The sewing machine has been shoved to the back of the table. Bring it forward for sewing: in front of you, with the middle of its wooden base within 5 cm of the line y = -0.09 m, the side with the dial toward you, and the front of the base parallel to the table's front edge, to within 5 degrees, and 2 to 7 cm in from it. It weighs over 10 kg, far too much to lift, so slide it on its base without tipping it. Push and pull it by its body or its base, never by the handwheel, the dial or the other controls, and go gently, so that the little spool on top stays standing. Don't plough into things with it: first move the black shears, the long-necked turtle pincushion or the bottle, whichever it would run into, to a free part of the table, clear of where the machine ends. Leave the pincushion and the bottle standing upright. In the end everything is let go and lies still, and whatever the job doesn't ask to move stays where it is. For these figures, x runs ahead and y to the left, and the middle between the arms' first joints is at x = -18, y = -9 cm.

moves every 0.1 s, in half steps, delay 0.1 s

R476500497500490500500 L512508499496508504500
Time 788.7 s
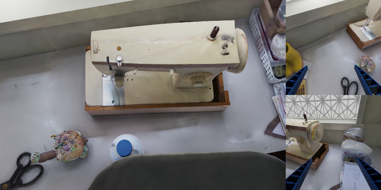C574 R603665280463527589592500539101e573651183 L397670273529561574594498465101e417642174

R452502495500480500500 L524514495494514508500
R418504493500466500500e525480481 L538522494491522512500e471466484
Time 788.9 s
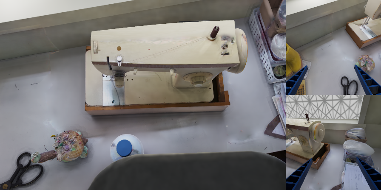C574 R600665280459527587591500542101e574650183 L399671273530562572593499462101e416641174

R396504490500456500500e533474480 L544528493489526513500e461454482
R385508483498450500494 L549532489485530513500
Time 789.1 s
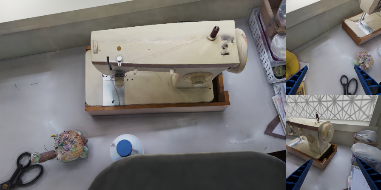C574 R594665280452526583586500550101e575649182 L401672273532564569590501457101e414640173

R383506485500450500494 L549530491485530513500
R382504489500450500493e540488508 L548528493487528513500e456462505
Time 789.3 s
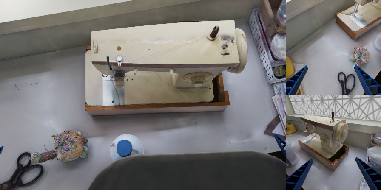C574 R579666277435527571574500568098e579647182 L407677271536571560584503446101e409635173

R382504489500450500500e549484511 L548528493487528513500e452454505
R381506483498448500495 L549532487485530513500
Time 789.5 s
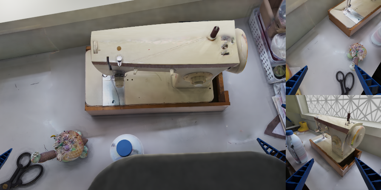C574 R567666277423527559561500579094e582647183 L412679271538575554578505438101e405632174

R383504483500448502500 L549530491487530513500
R383502485502448500500 L548528493487528513500e454472531
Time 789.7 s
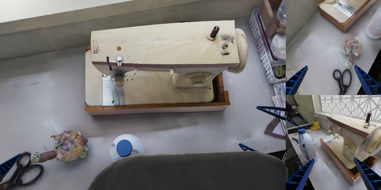C574 R555667275414527544546501589091e586646186 L417683270540579546571505430101e401629175

R383504487502450500500e549496559 L548528493487528513500e450466539
R383504485500450500495e550496571 L549528491487530515500
